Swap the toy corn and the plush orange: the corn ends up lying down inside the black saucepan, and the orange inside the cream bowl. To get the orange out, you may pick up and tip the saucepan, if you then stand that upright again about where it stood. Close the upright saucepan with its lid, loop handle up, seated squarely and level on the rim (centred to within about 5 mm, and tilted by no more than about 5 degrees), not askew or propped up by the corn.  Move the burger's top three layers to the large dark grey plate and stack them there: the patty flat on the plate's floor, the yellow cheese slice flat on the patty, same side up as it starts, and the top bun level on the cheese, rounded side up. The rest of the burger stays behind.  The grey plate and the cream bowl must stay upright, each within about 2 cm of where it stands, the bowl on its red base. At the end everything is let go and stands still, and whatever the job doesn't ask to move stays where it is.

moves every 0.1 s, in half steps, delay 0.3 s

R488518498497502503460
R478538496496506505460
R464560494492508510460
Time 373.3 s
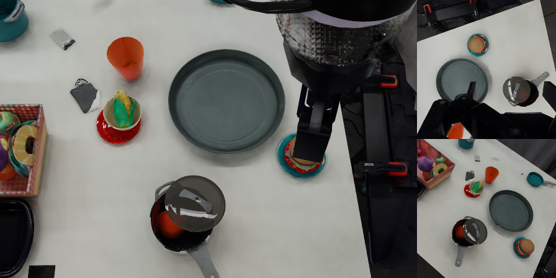C569 R531610300515599505476508403088e636537331

R457574491490512511469
R455582490488516511480
R453582490486518510489
R453580488485518512500
R453580488485518512500
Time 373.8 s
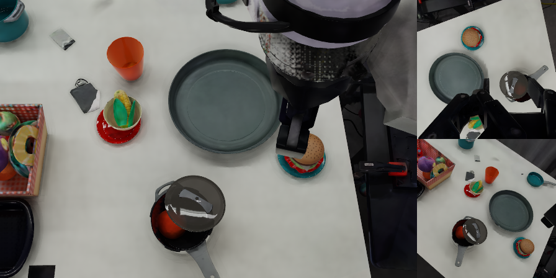C569 R526618300510599502474505404050e634537331

R453578488487518512500
R453578488487518512500
R453578490487518512500
R453578490485518512500
R455580490486516510500
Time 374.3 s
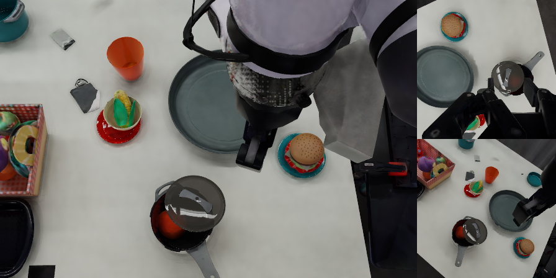C569 R517633298502600494467495406045e629538332

R455580490488516511500
R455582490488516511500
R455582490488516511500
R457584489488516509500
R458586492488516509500
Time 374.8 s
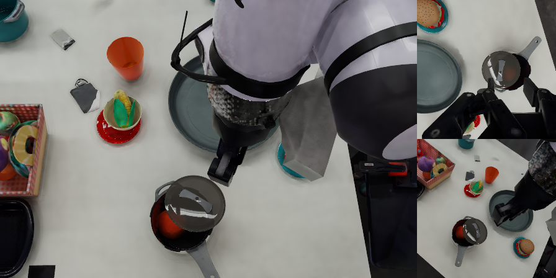C569 R509648296494599487461486409045e621539332

R460586492488514509500
R465588492489514507500
R468588493491512507500
R470588494492510506500
R479564495494506504500
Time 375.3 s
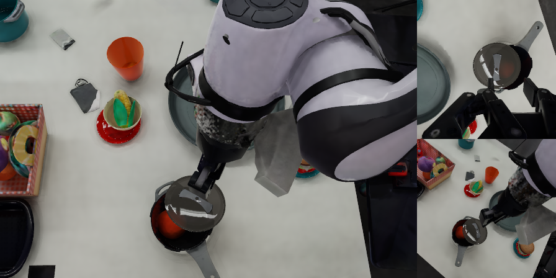C569 R502664295487598482456478413045e610542332

R484558492495504502500
R487550493
R487546493
R488536492
R487532489
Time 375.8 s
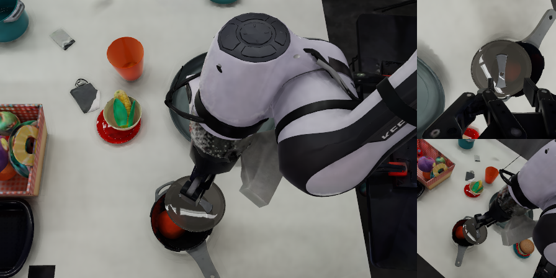C569 R499678295484597480452475416045e599546332

R485528488
R486524486
R484522486
R484520486
R484518486
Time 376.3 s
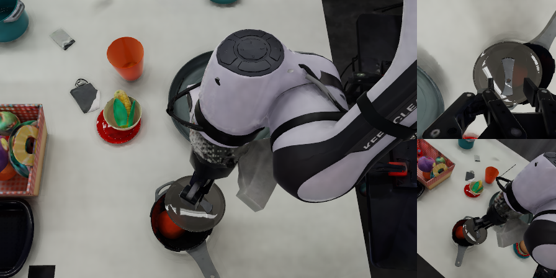C569 R498685295484597480451474417045e594549332

R484518486
R485516488
R486510491
R486506491
R487502493
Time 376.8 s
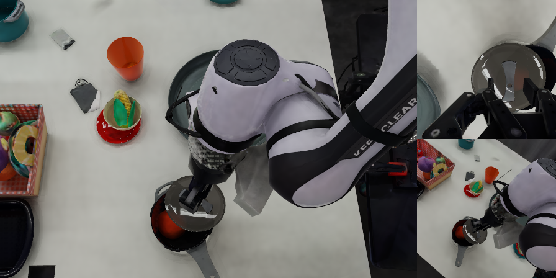C569 R498689293484596479451474417045e591551332

R487500493
R487498493
R489498494
R491500495
R492502497
R496502501
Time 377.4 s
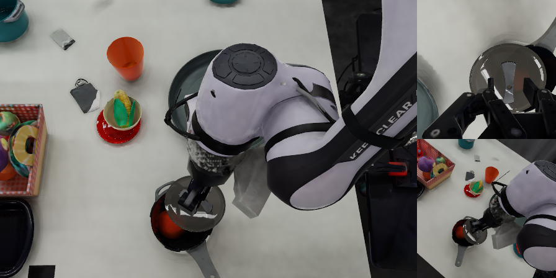C569 R497690293483596479451474417045e590552332

hold
hold
hold
hold
hold
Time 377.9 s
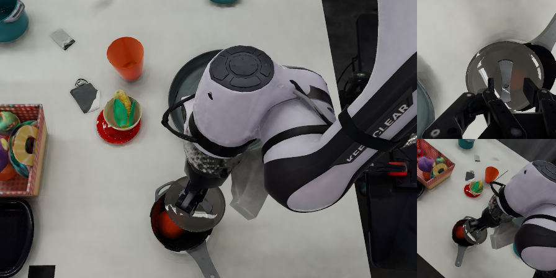C569 R496690292483596479452473416045e590552331

R503498499499502502460
R502498501499502502460
R502500501500500500460
R506500502500500500468
R506500502500500500478
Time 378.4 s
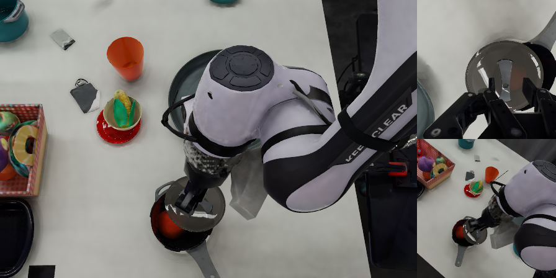C569 R496690292482596479452473417037e589552331

R506500502500500500488
R506500502500500500488
R506500502500500500488
R506500502
R506500502
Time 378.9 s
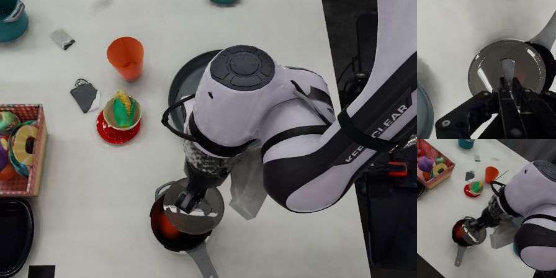C569 R495690292482596479452472417012e589552331

R506500502
R504500501
R506472500
R507442498501500498490
R530432487505508493490
R551430476508514488490
R573448466512522485490
R584468466517524483490
R589486470519526483490
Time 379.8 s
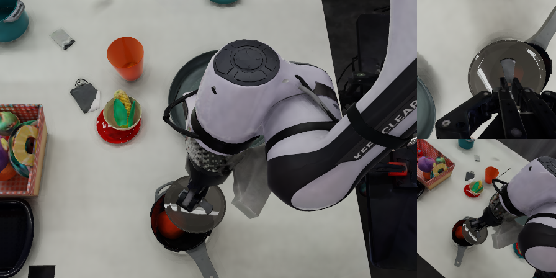C569 R497686292482596479451473417012e593550331

R588498474519528483490
R580510477519528483490
R575518480519528483490
R565530483518526485490
R558540485517524487490
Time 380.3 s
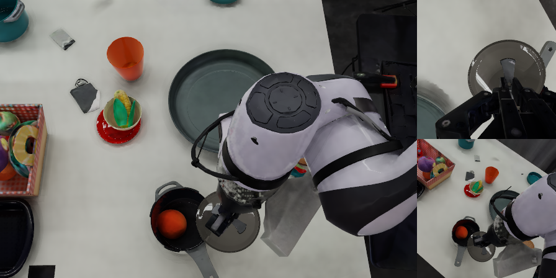C569 R512683283490599487439484422012e601546327

R544556488516522491490
R533568490513518492490
R514556496510514495490
R499558497509510499490
R488554498506508500490
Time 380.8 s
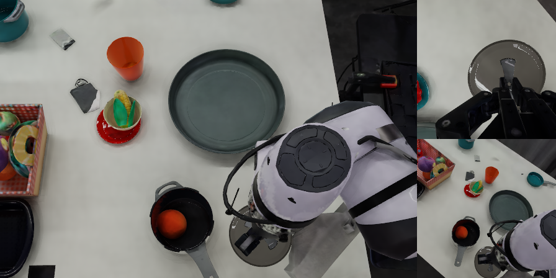C569 R526690279498600496429495430012e602546323

R487552495506506502490
R483542494506506502490
R481538493505506504490
R477532492503504503490
R475528491503504503490
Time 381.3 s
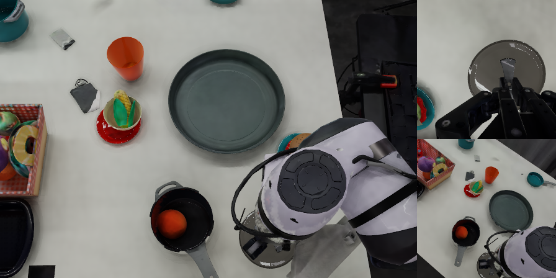C569 R530700279501600498427500432012e597549321

R475526493503504503490
R475526493505504504490
R475526493505504504490
R475526491505504504490
R475522491503504503490
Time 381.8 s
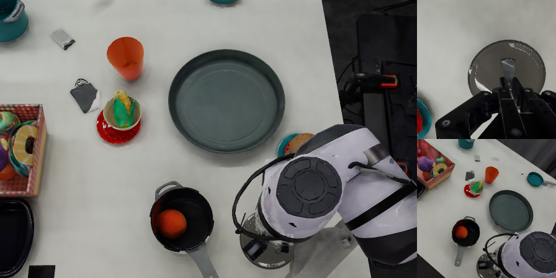C569 R531705279502600498426500433012e594552319

R475516491
R475510493
R475506493503504503490
R475504493503504503490
R479504495
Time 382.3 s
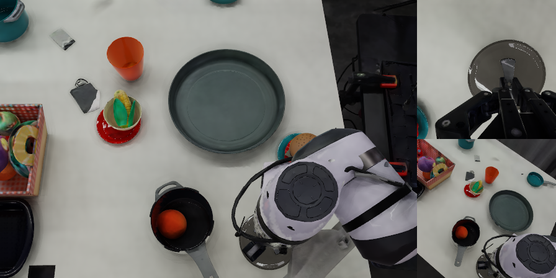C569 R531708279502600499426500433012e591554318

R489504496
R496504499
hold
hold
R503498503
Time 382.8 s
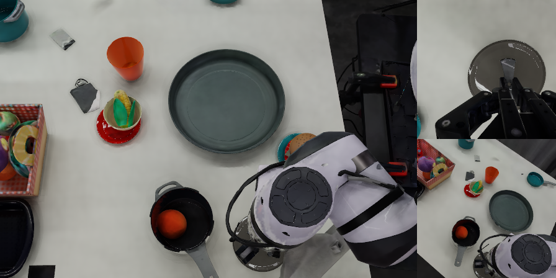C569 R527709278500600500425500434012e590555317

R503498503
R503498503
R504498501
R504498501
R504498501
R504498501
R504498501
R504498501
R504498501
R502498501
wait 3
R502498501500498500520
R502498501500498500520
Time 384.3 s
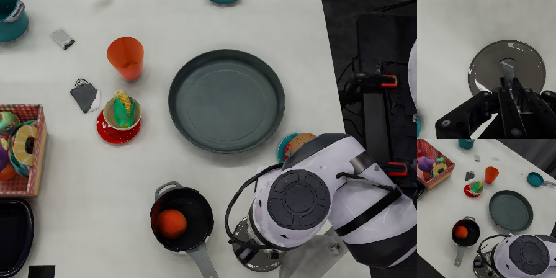C569 R527709278500600500425500434012e590555317

R500498500500498500520
R498498499499500502511
hold
hold
hold
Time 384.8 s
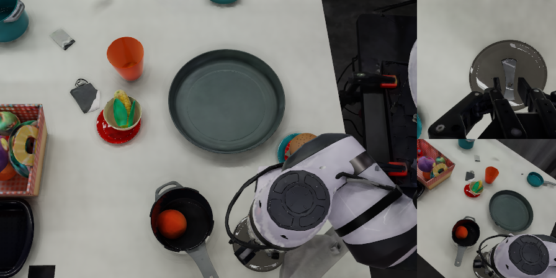C569 R528709278501600501425501434031e590555317

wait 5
R500472500
R500444500
R486416493503504503500
R476398489506508502500
R464402481509512503523
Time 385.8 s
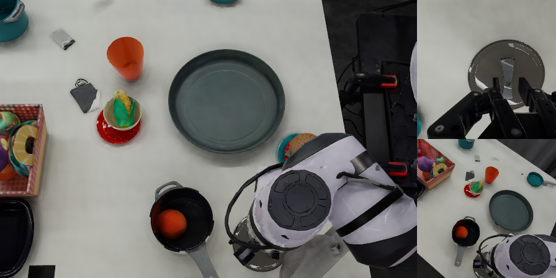C569 R527708278500600500425500434032e591554317

R452416475511516504523
R442436471513518505521
R434454470516518503511
R427468468518520504500
R419478465518522504500
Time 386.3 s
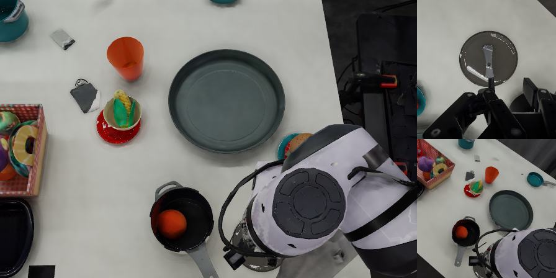C569 R521691275495600503422498437048e599549319

R415500464517522506500
R412520461517522506500
R433530472514516503500
R450552478511512500500
R464562487508508496500
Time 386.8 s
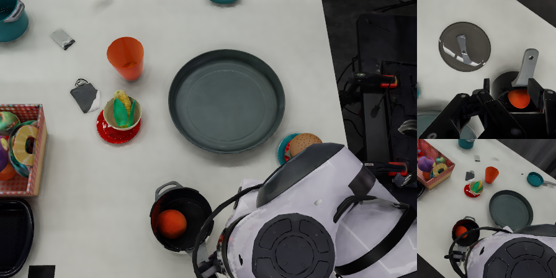C569 R509682269490599512416498446055e598550315

R471564492506506496500
R477554494505504498500
R480548495
R483542494
R484540492
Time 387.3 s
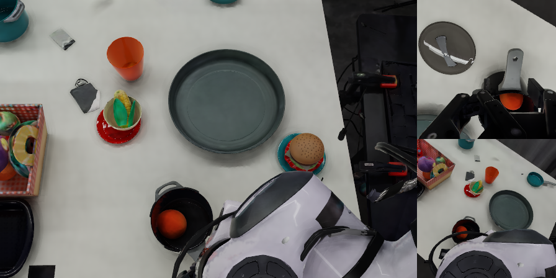C569 R503688267489598517413499451055e592556310

R484538492
R484538492
R484538492
R484540492
R486534493
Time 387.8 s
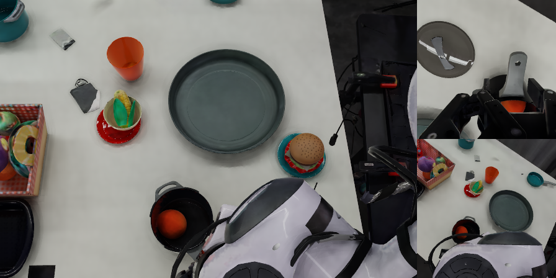C569 R503693267490598519413500451055e589559309

R486528493
R486522493
R486520491
R486518491
R488518492
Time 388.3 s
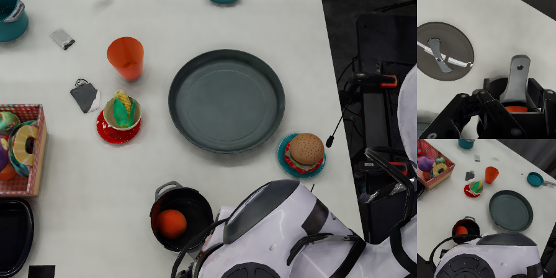C569 R502696268490598519413500451055e588560308

R491514495
R494508498
R496502499
hold
R502496501
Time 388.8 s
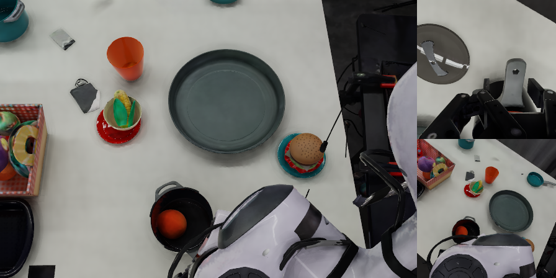C569 R501698267490598519412500452055e586562307

R504496501
R503496503
R503496503
R503496503
R503496503
R503496503
R503496503
R504496501
R504496501
R504496501
R506498502
R506498502
R506500502
R506500502
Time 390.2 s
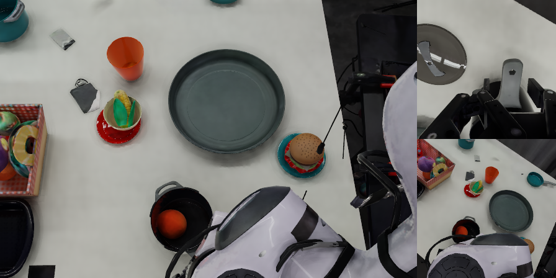C569 R500699266490598518412500452055e586563306

R504500501
hold
hold
hold
hold
R500500500500500500460
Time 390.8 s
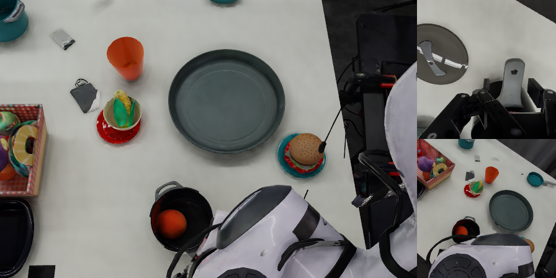C569 R501698267490598519412500452055e586562307

R500500500500500500460
R500500500500500500460
R500500500500500500460
R500500500500500500468
R500500500500500500474
R500500500500500500474
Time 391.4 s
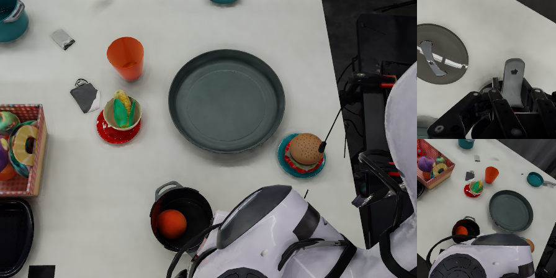C569 R501698267490598519412500452029e586562307

R500500500500500500474
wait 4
R500468500
R499438502
R500402511494506500490
R502376518488510498490
R506372536478516496490
R509378554468520495490
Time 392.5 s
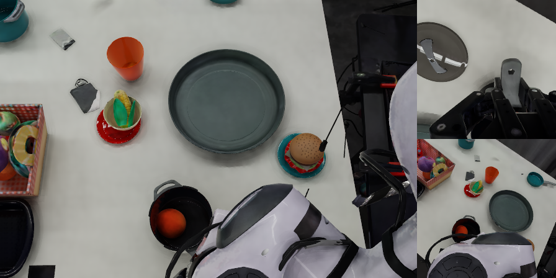C569 R500695267489598519412499452026e588561308

R508402567461524497490
R509422575456528497490
R506442572455528501490
R504456567453528502490
R500466566454528505490
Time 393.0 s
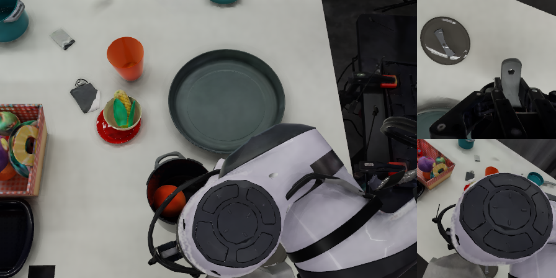C569 R499674274491599506406494466026e597550318

R498472565454530505490
R494474566456530506490
R491474567455532507490
R489472568455532507490
R488470570457532508490
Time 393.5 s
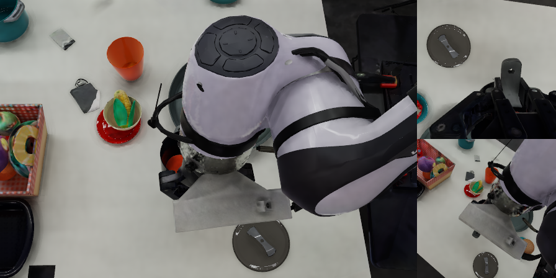C569 R499667288491598481401488489026e605544328

R486470571457532508490
R486470571457532508490
R488470570456532506490
R487468572456532506490
R487470574456532506490
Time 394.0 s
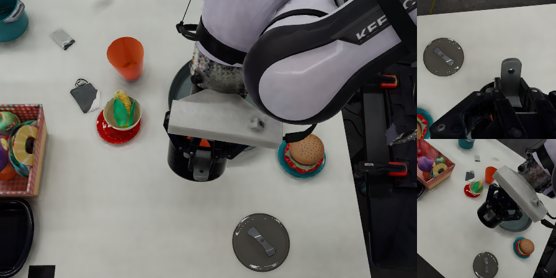C569 R498663301482589458402487514026e609542334

R486470576455532507490
R486476576455534507490
R484480577455534507490
R489502573459528509490
R493524568461522514490
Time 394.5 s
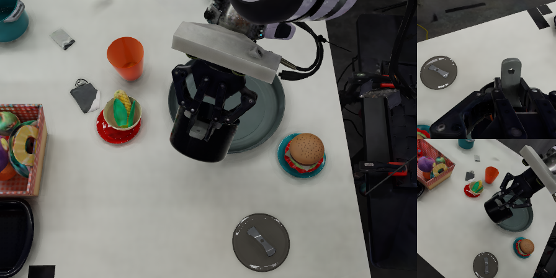C569 R498660314471575440408494537026e611541338

R504532567459514520490
R511536572457508525490
R513530577456506529490
R513524583455506533490
R511524582455506533490
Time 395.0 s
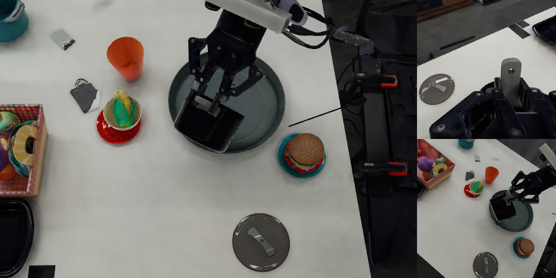C569 R499660324459557429414501550026e609542343

R512526581455506533490
R508530579455506533490
R503532577456506533490
R491532562470506525490
R486534557473506522490
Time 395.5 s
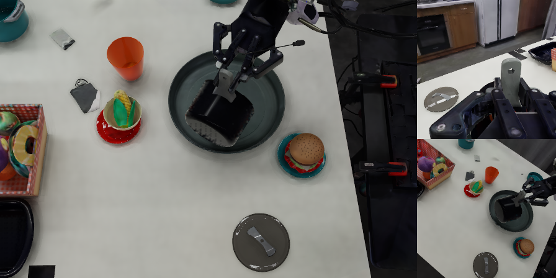C569 R508663336452523416414503550026e598549355

R485530550476504521490
R486524546478504520490
R488524547481504519490
R486522540486504514490
R487520536487504512490
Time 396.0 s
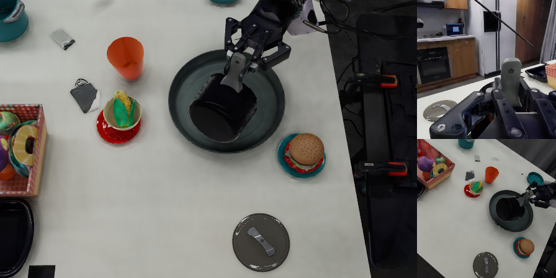C569 R512666344449499414414502551026e588560366

R489520532489502513490
R491518533489502513490
R492520533489502513490
R495522532489502513490
R493520525492502510490
